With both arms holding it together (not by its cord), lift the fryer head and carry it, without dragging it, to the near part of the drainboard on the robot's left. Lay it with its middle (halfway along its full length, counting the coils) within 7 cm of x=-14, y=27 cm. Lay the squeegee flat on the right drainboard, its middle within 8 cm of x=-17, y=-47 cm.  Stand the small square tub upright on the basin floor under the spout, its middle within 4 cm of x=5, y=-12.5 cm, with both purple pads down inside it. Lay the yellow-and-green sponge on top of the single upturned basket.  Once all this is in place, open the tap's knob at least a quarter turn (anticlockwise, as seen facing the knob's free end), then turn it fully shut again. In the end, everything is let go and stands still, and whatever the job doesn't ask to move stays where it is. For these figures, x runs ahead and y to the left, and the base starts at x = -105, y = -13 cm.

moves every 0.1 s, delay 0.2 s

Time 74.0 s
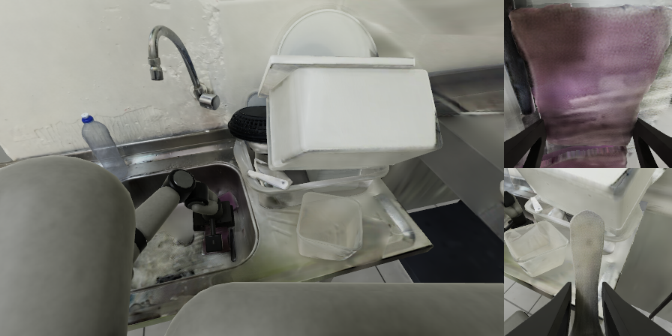C546 R606583303441532574578500563025e576594204 L475672352498599511401499487070e441589278

hold
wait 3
L500485500
L500471499500499499490
L497454497500493496490
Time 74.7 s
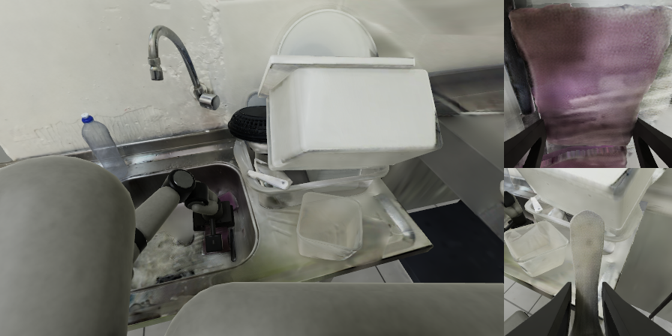C546 R606583303441532574578500563025e576594204 L476670351499599510401500487070e439588277

L490445493499487495490
L489444489499483494490
L490450484498481492490
L493454481498480491490
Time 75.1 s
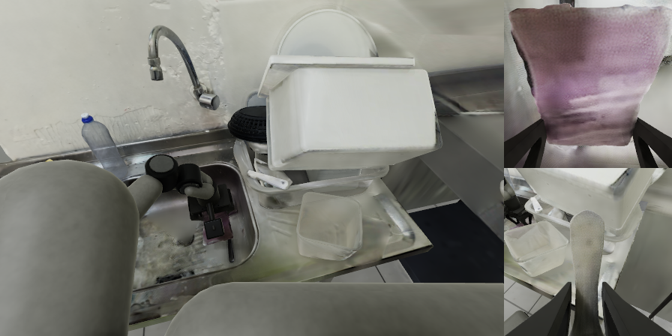C546 R606583303441532574578500563025e576594204 L476648350506599511405509470069e430582272

L495456481498481492490e468466478
L505462479497482492490e472466481
L509464480498481492490
L520471478498481491490
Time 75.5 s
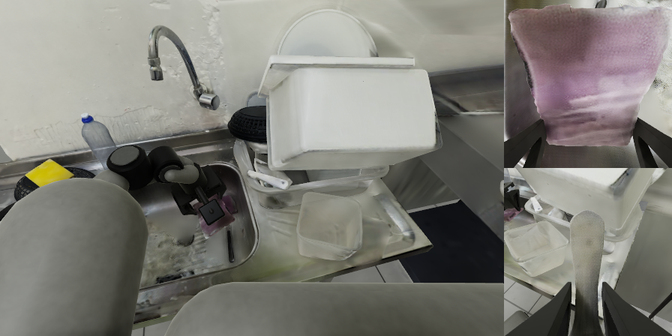C546 R606583303441532574578500563025e576594204 L474628344516598511420519443070e418573263

L528480474497482490490
L534484473497481489490e484395524
L531480477500480492490e494388531
L529469481503475493490e505400526
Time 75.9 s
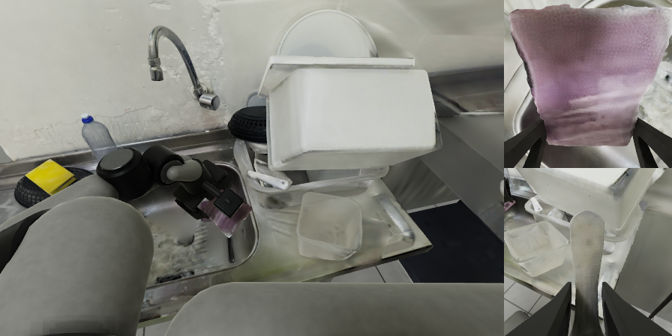C546 R606582303441532574578500563025e576594204 L487621333530595509440526424070e413560260

L531464480504470493490e512419520
L541466475503469492490e519440524
L548466476503470493490e524460533
L554470484504480496490e528488544
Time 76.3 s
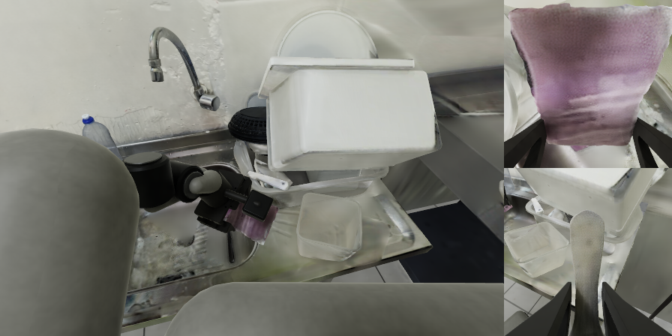C547 R605585303439532573577500564025e577597203 L497617323537592516469529409070e414543267

L552476497506493499490e529511548
L549485506505500500490
L545495503502502501490
L545496506503504502490
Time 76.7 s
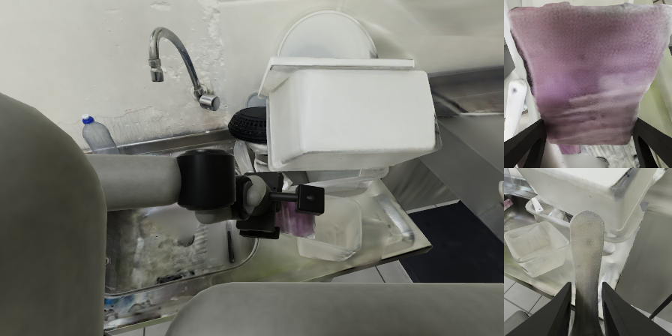C547 R605585303439532573577500564025e577597203 L516609319535590527487532406070e424540282

L546496507503506502490e541507537
L540498507502506502490e538498531
L534496509503505502490
L519497505503503501490
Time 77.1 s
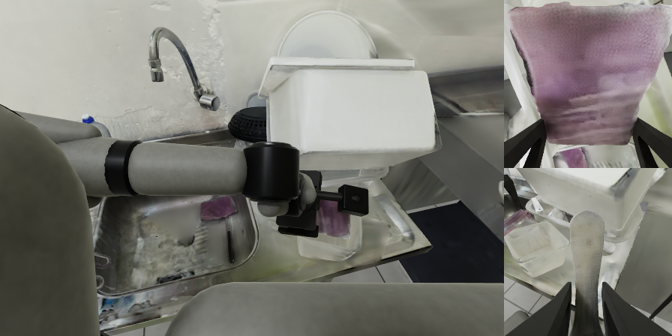C547 R605586303439532573577500564025e577597203 L532610321533591526481533408070e437547295

L507498500
L500499500
L500498501
L500498501
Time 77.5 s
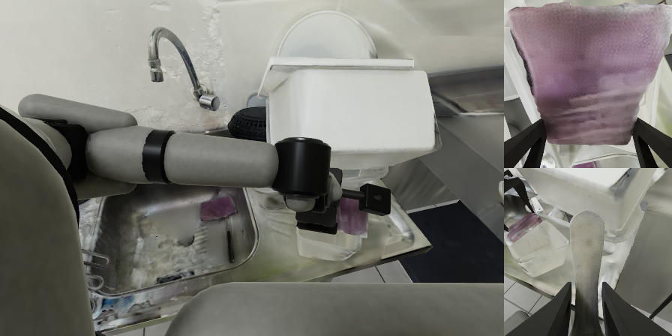C547 R605586303439532573577500564025e577597203 L537609322533591527478535409070e444547300

L500498501
L500498501
L500498501
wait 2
L500507504498499505490
L500515508496498509490
L502521509495498510490
L503522506494499511490
L502525504493499510490
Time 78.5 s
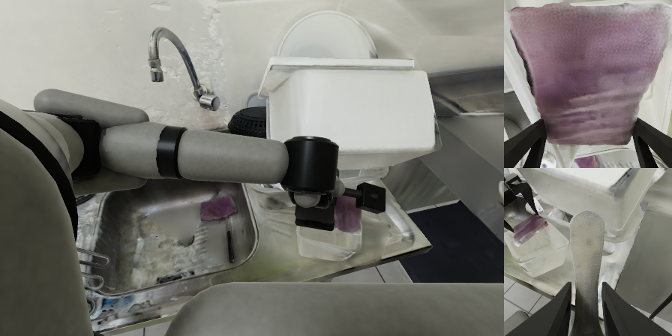C547 R605586303439532573577500564025e577597203 L536614326523594525477531408069e449546302

L503525504493499508490
L503526498492499506490
L504526496492499504490
L505525494492500502490e514503503
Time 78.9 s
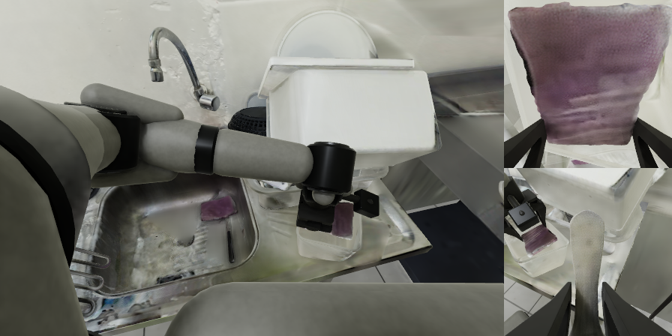C547 R605586303439532573577500564025e577597203 L535625329509598518477520405069e458547305

L503526493492500502490e513503502
L503513497496500501514
L505502499498500499509
L505499498499501499507
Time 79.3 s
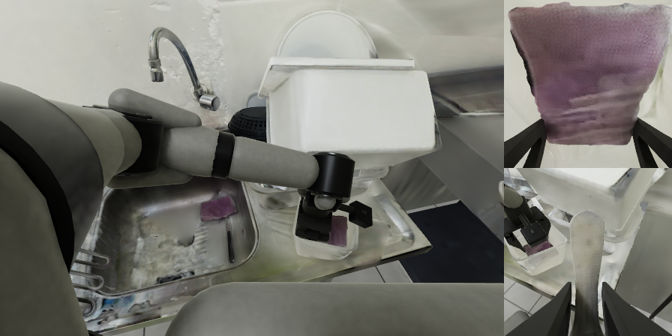C547 R605586303439532573577500564025e577597203 L535634327505599510477511403070e462549306

L504499498
L503499498
L503499498
L502499498
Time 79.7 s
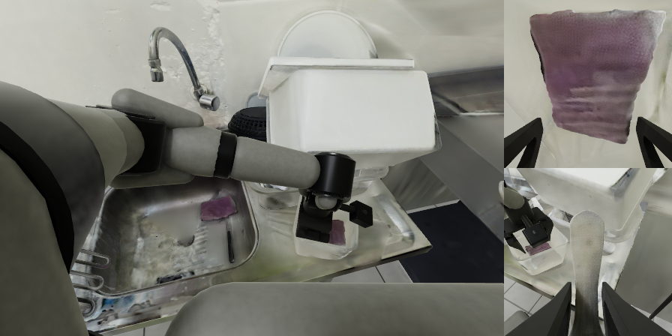C547 R605586303439532573577500564025e577597203 L536634327505599509476511403077e463549306

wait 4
L506489500503500498500
L512478499505500497500
L516469499508500496500
L515468499509500496500
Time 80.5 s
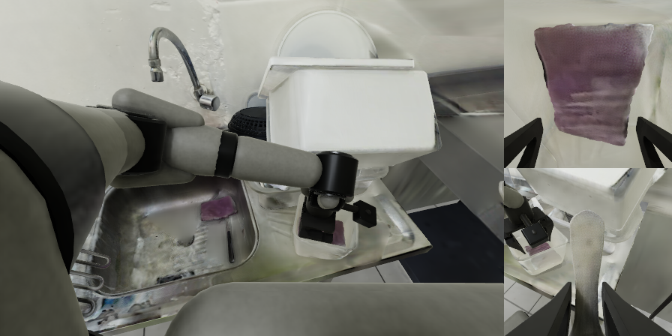C547 R605586303439532573577500564025e577597203 L539630326509599511476513404077e463549306

L510470499509502492500
L504473498508503489500
L490478500507501488500
L485480502507500487500e460492486
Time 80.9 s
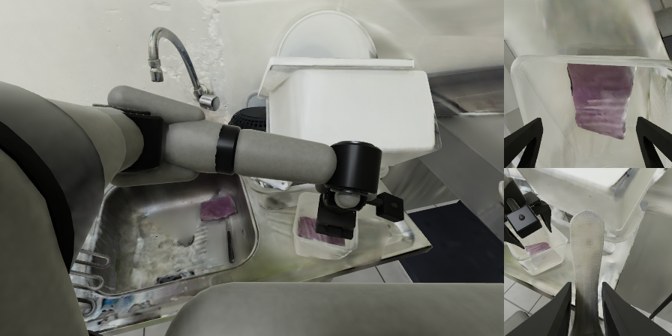C547 R605586303439532573577500564025e577597203 L545618323521596521475526407077e459548305

L465486496503497490500e450487478
L447490491500493493500
L436494492499491495500
L434497492498491495500
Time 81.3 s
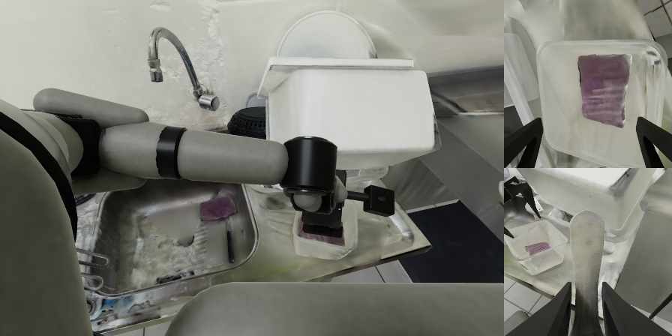C547 R605586303439532573577500564025e577597203 L535610322535590527482535408077e441544296

L432504502497489495509
L433508513497488494509e465461447
L438517524496488494505e479471461
L443520533496488494500
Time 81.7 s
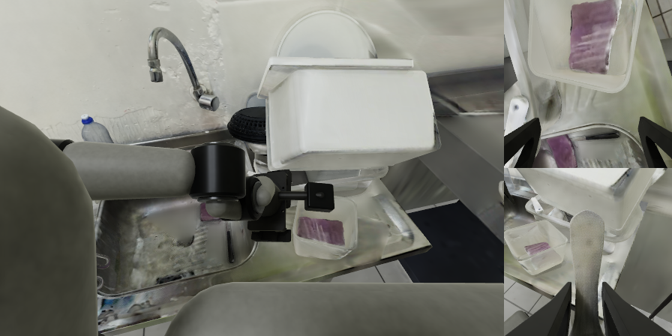C547 R605586303439532573577500564025e577597203 L512611321542587526496530405085e422535279

L452524540496488493500
L459529535494489492500
L461530536494490492500
L461530537495490492500
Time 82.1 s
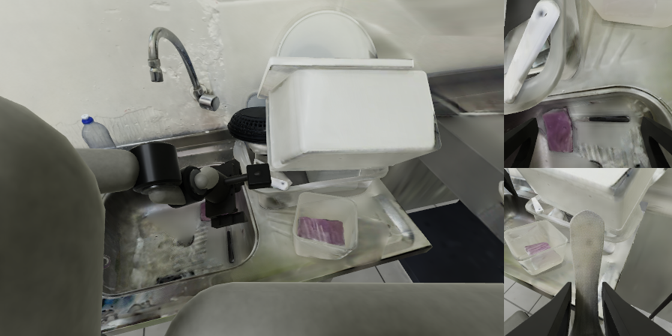C547 R605586303439532573577500564025e577597203 L492620337547583528515524404085e417532271

L462531537495490492500
L468532535494491491500
L475537531494492495500
L481541527494493498500
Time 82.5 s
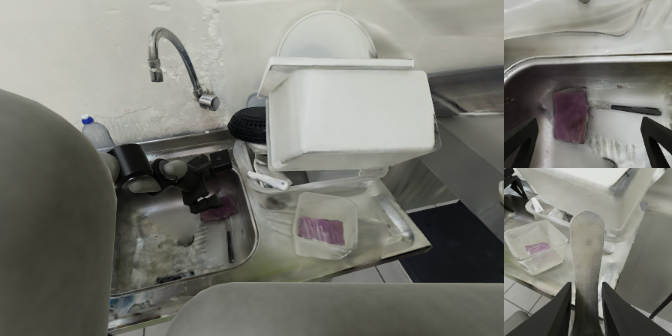C547 R605586303439532573577500564025e577597203 L475632354553580530531515406085e418541275

L494543519494496501500
L499544515495497505500
L506545511495498508500
L509545509495499509500
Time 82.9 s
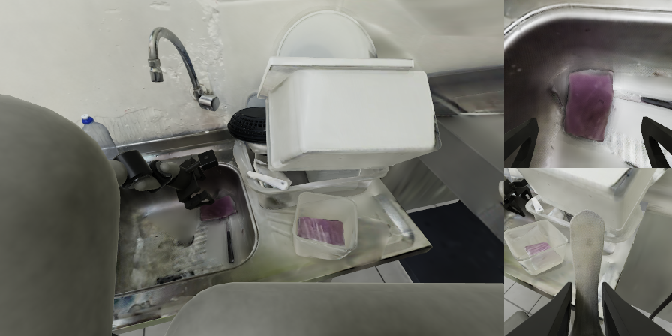C547 R605586303439532573577500564025e577597203 L469648364549582529539509408085e424554282

L510537506496500508500
L508530504497500506500
L504515502498500504500e510513504
L500505499
